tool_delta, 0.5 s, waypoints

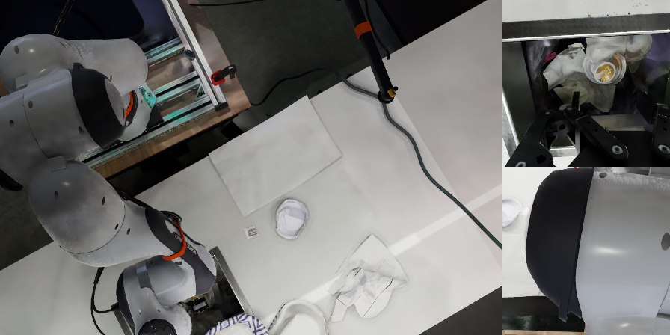R -164 1260 -177, -1 100 0, 90 1 44, 73. Camera 1265, 0 99 13, 100 0 0

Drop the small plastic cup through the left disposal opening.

R500500402499500501514
